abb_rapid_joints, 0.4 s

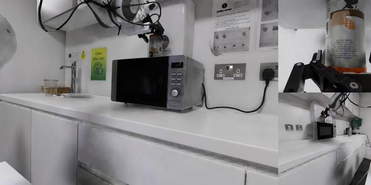R joints 16 -1 -15 -115 -2 175 1, 738 10 361, 87 0 -49, -1 100 -1, 87. Camera -41 -445 119, 82 58 -5, 58 -82 4
MoveAbsJ [15.6,-0.9,-14.9,-115.0,-1.6,175.0,1.3], vmax, fine, tool0;
g_MoveTo 87.4;

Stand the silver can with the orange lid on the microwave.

MoveAbsJ [13.6,-17.6,-12.5,-123.2,-10.3,166.1,7.4], vmax, fine, tool0;
g_MoveTo 87.6;
